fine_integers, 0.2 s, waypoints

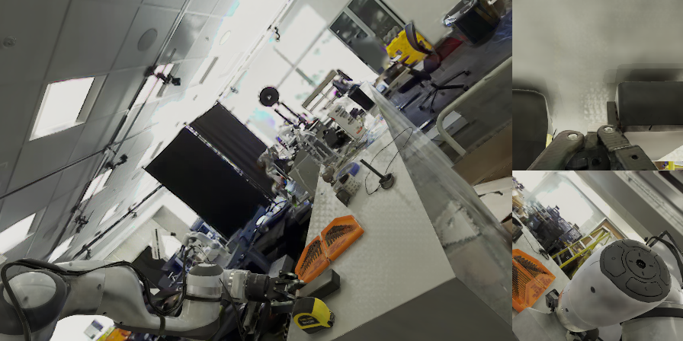R 525 206 26, 35 -60 -72, 87 50 0, 48. Camera 236 -531 408, 54 84 -7, 52 -40 -75
52451,20621,2569,12148,21014,-4920,4803

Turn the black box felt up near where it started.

53121,20731,2579,12081,20864,-4983,795
